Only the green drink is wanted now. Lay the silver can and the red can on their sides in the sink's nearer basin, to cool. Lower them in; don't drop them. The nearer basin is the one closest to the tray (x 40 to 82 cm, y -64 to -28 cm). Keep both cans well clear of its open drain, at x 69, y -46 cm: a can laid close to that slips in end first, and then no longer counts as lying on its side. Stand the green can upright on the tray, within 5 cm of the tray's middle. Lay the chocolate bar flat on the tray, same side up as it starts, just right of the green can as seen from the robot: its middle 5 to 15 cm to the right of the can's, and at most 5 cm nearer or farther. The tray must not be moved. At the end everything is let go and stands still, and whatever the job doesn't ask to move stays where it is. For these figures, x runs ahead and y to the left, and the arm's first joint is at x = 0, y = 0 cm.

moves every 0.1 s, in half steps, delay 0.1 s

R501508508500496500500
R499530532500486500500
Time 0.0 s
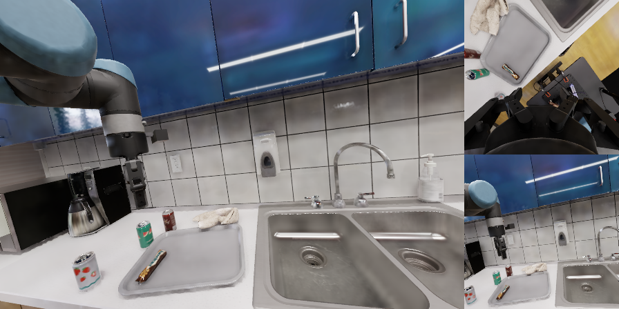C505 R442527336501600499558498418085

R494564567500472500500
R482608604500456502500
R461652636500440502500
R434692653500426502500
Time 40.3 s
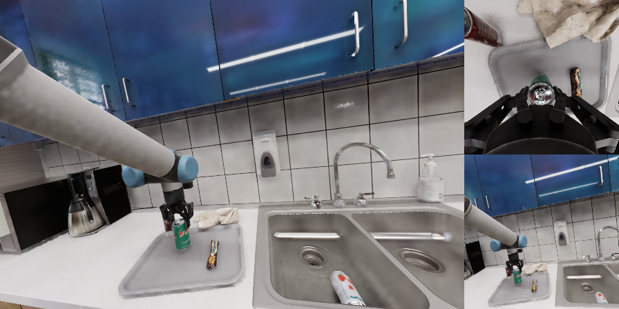C505 R437577392500600500598500481054

R530510477
R513506489
R505504493
R502504498
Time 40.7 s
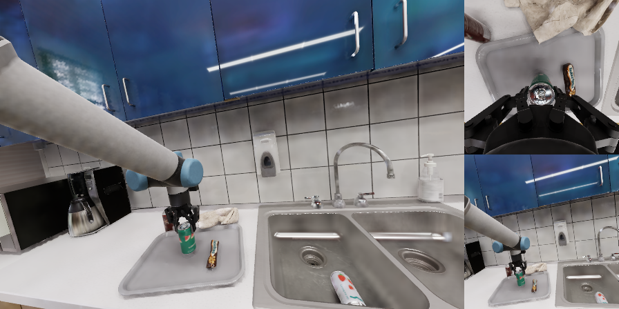C505 R444579388500600500598500479054

R502502498
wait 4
R498506500
R498512500
R498518500
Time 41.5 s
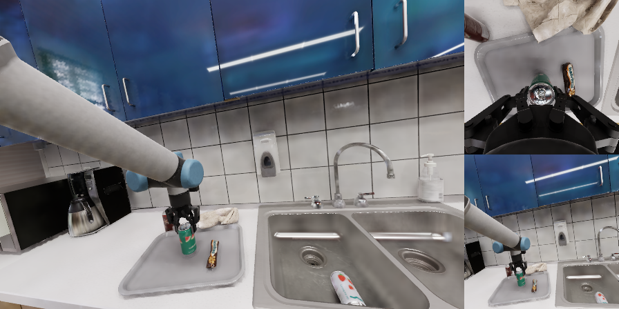C505 R444580387500600500598500479054

R498524500
R498528500
R498530500
R498524500500500500526
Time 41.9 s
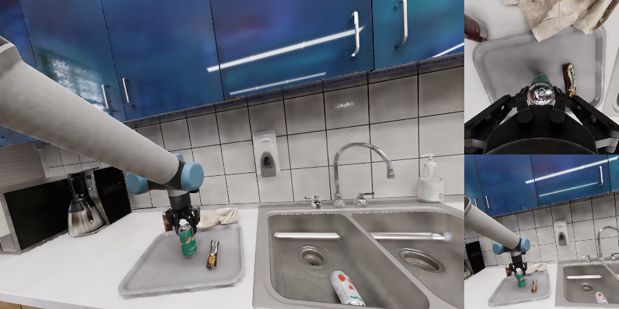C505 R444581387500600500598500479054

R498518500500500500526
R498514500500500500526
R498510500498500500526
R498508500498500502522
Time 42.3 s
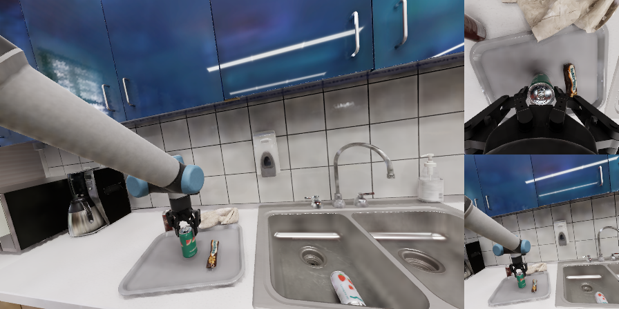C505 R444583387500600501598500479058

R498506498498500502506
R498504498
hold
hold
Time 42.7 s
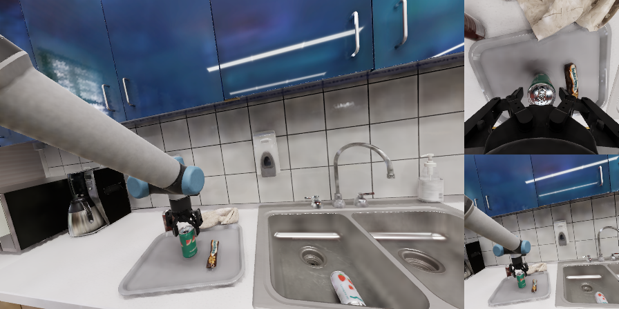C505 R444584387500600500598500479080

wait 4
R502484502
R502470502
R495438509518496496500
R488412517534492495500
R478392526548488493505
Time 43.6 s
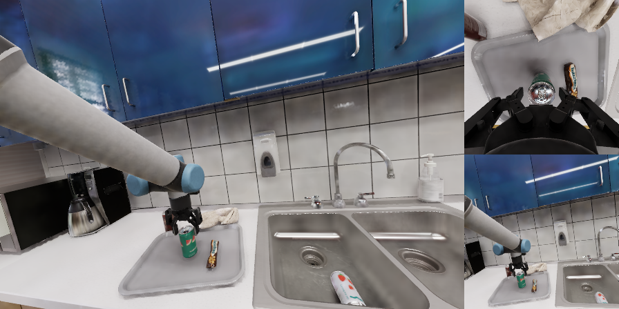C505 R444583387499600500598501479080

R469380533558486494505
R474406527548490495505
R480434518534492497505
R489462509520496498500
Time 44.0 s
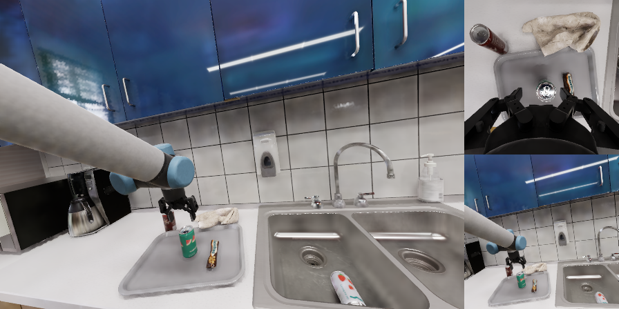C505 R442570390501598519599502484084

R492480505510498499500
R496490500
R498494500
hold
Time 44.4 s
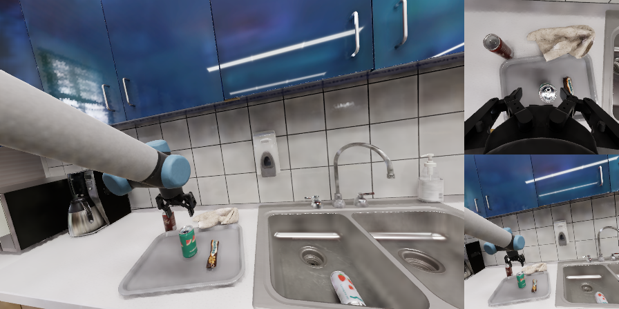C505 R440566392501596527599503486085

hold
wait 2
R498502504500500498500
R492506519506498497500
R484510540512496495500
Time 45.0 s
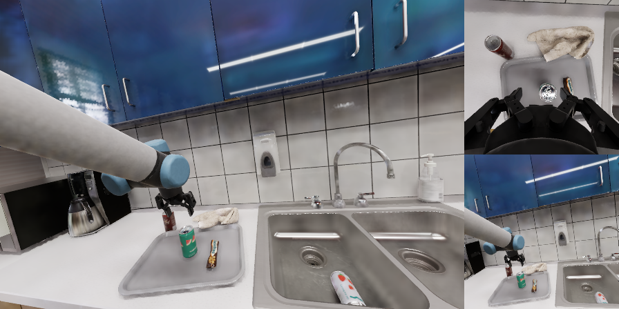C505 R440565392502596528599502486085

R470514565522494494500
R454518589529492493500
R438520606537492492500
R421522616543490492500
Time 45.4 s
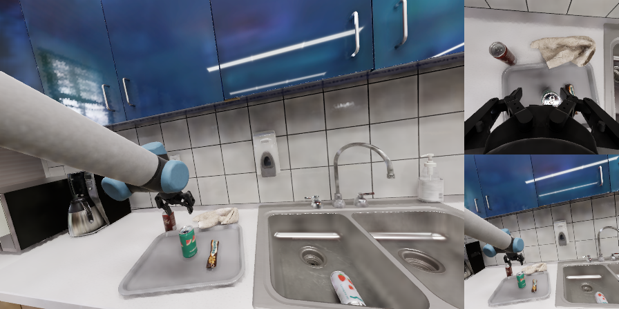C505 R437566399504593536599501488085

R405520620550488493500
R390518613552486495500
R381516604552486497500
R376512588552486497500
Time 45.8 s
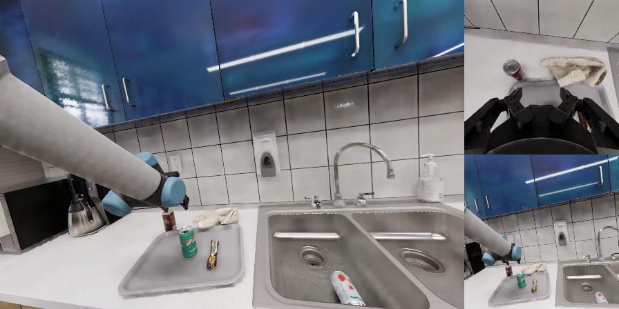C505 R429567411505586552600499492085

R378510572548486499500
R387508555542488500500
R403506539534490503500
R426506527524492502500
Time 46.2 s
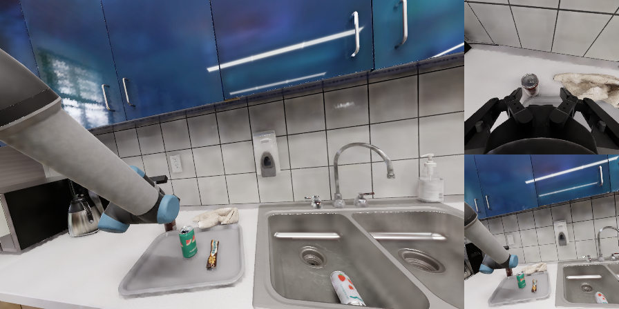C505 R413568423502571570600499499085

R451506515516494502500
R471508509508496501500
R484508504
R492508503
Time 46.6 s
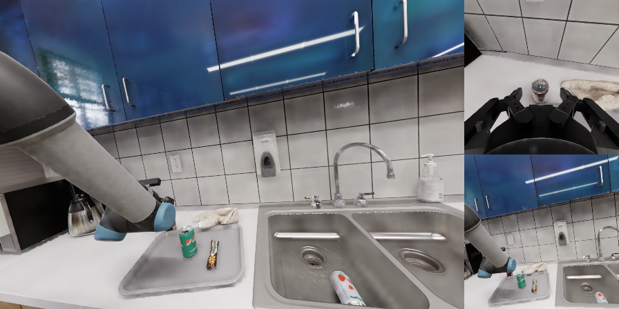C505 R406568425499565576600499501085

R494508501
R496508500
R496508500
R498506500
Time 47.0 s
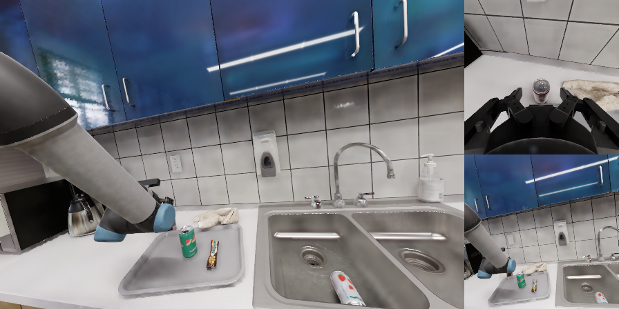C505 R406568425499564577600500502085

hold
hold
hold
hold
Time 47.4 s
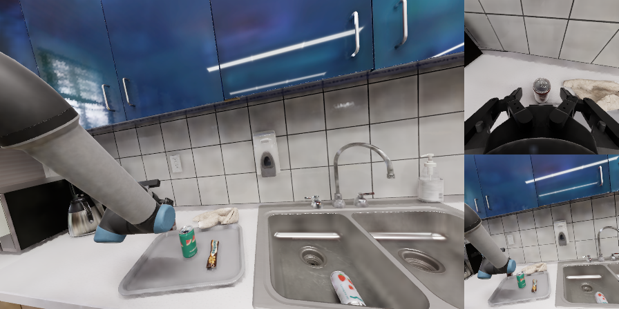C505 R405569425499565576600500502085

hold
R501508508
R501518514
R500528520
R498534522
R498538524
R499540526
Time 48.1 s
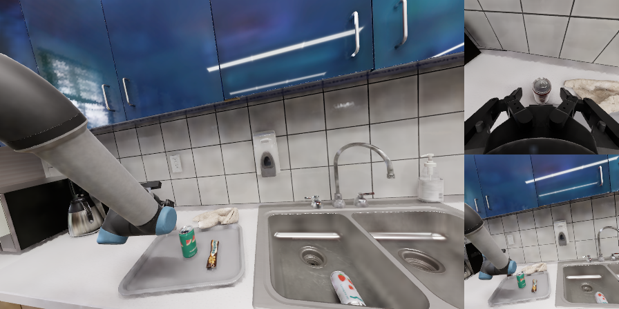C505 R405572427499565576600500502085

R500530520
R500530522
R500532522
R500524518
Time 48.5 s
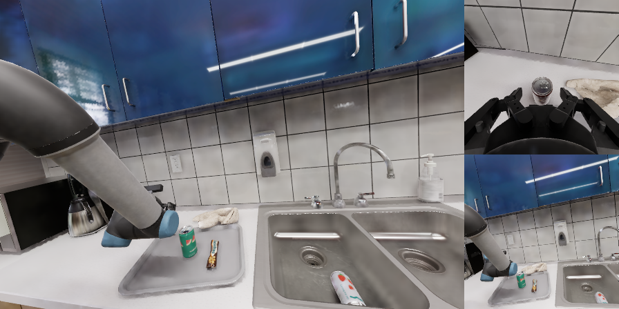C505 R405576429499565576600500502085

R500528520
R500530520
R500524518
R500528520
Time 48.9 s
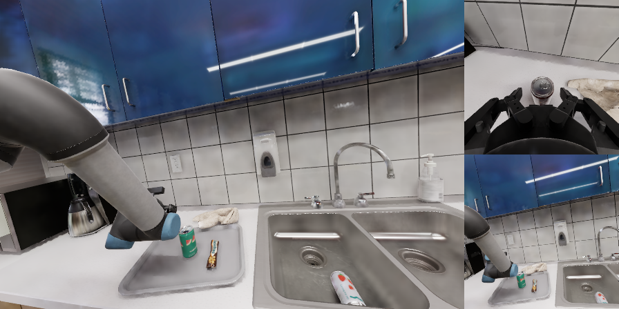C505 R405580432499565576600500502085

R500530522
R500524518
R500528520
R500530520
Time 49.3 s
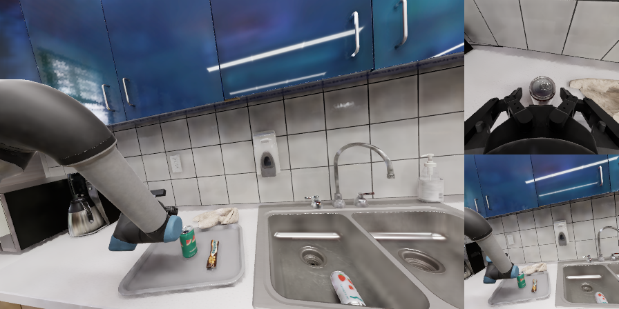C505 R405583434499565576600500502085

R500524518
R499518512502500500460
R501510508502500500460
R500506504502500500460
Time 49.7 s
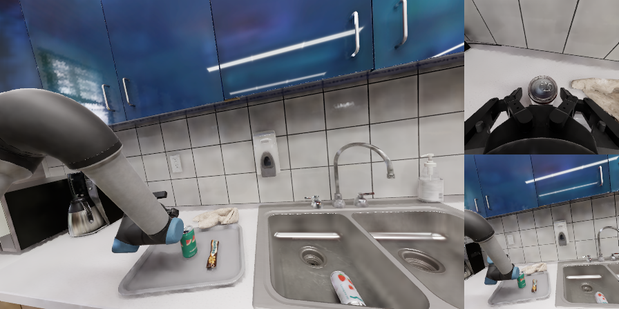C505 R405586436499565576600500502085

hold
R500500502500500500460
R500500502500500500460
R500500502500500500460
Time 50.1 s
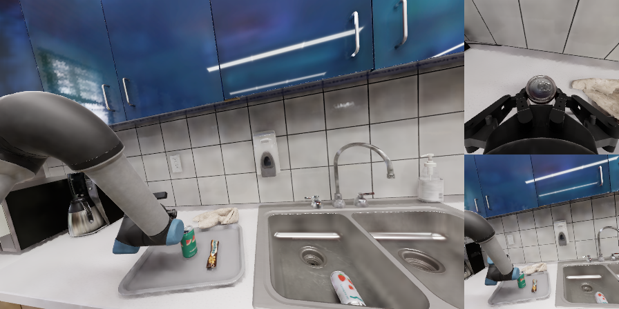C505 R405587436499564577600500502054

R500500500500500500460
R500500500500500500460
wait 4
R500478498
R502456496
R511428473484502502490
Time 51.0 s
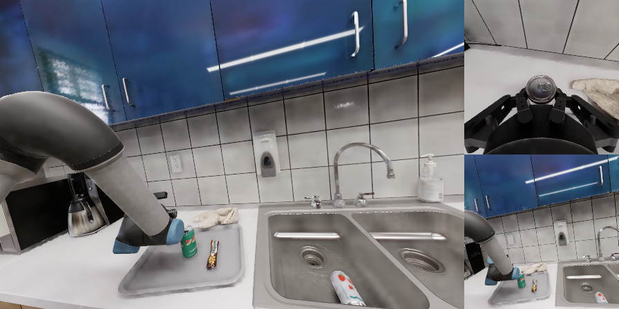C505 R405586436499564577600500502054

R523404448468504503490
R535394422452506505490
R545390401442508506490
R549392385436508506490
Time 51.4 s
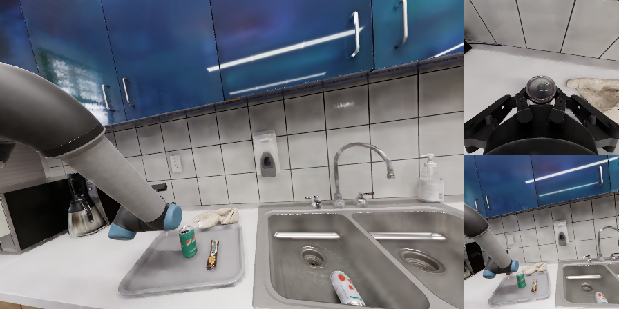C505 R407577432499572569600501501054

R552394376434508506490
R541416402450506505490
R529438431466504503490
R518460460482502502490
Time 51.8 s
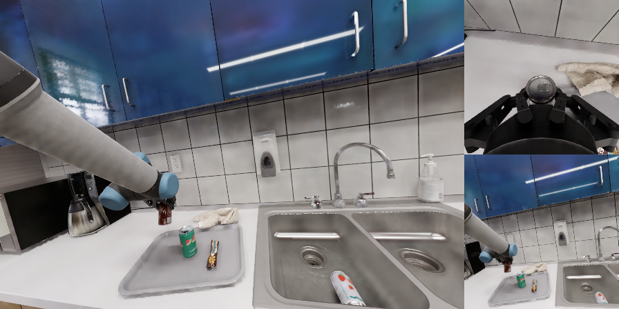C505 R412567420499587550600503497054

R510474481492502501490
R507484491
R504486498
R504490500
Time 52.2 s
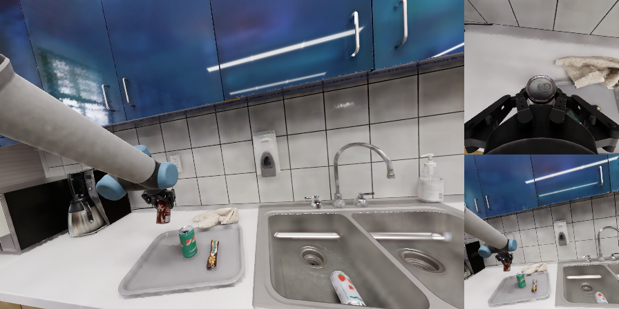C505 R414563415498591542600504496054

R502492502
R500496502
hold
hold
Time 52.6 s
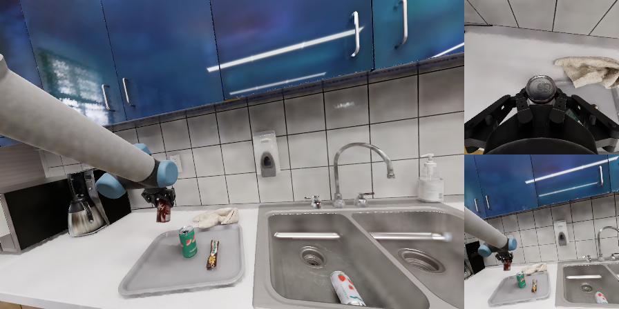C505 R414562415498590543600504495054

hold
hold
R506506501
R531512507494502497490
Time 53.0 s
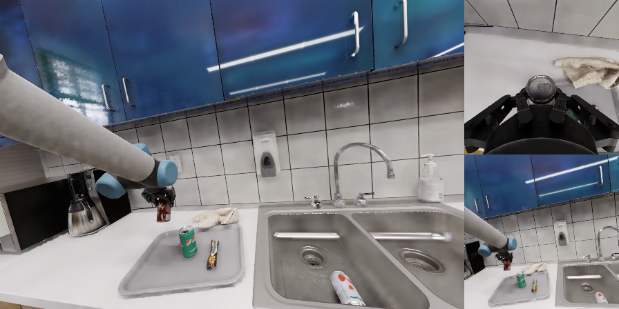C505 R414562415499590543600504495054

R568522514485506493490
R615534521475510490490
R663544522465514489490
R709554520455516488490
